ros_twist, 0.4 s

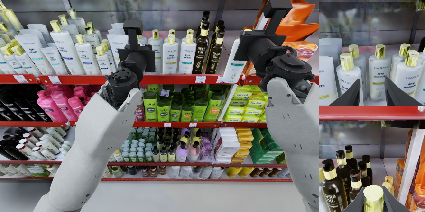R 628 -179 848, 100 -1 -1, -1 -100 -1, 21. L 641 126 804, 99 -12 -2, -12 -99 0, 31. Base. Camera 157 62 1042, 68 2 -73, 2 -100 -1

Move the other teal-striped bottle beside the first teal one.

right_twist: {linear: {x: 0.000, y: 0.000, z: 0.000}, angular: {x: 0.00, y: 0.00, z: 0.00}}
right_gripper: {position: 0.010}
left_twist: {linear: {x: -0.007, y: 0.107, z: 0.001}, angular: {x: -0.04, y: -0.02, z: -0.12}}
left_gripper: {position: 0.031}
cmd_vel: {linear: {x: 0.000, y: 0.000}, angular: {z: 0.000}}
